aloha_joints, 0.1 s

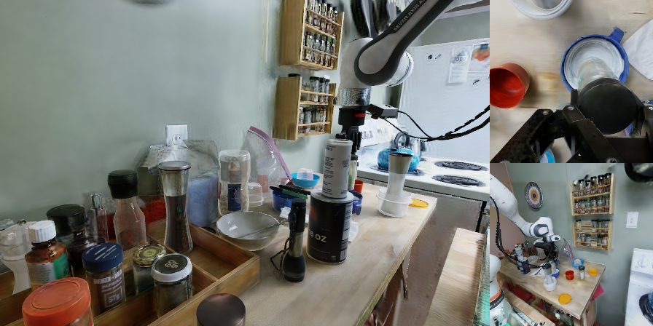R joints 16 -11 -24 -149 -6 140 -3, 421 -55 148, -1 0 -100, -1 100 0, 50. Camera 110 721 313, 68 -70 -22, -72 -70 2
[0.285, -0.188, -0.421, -2.608, -0.113, 2.443, -0.060, 0.57]

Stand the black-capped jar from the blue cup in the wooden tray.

[0.299, -0.234, -0.360, -2.607, -0.114, 2.398, 0.016, 0.32]
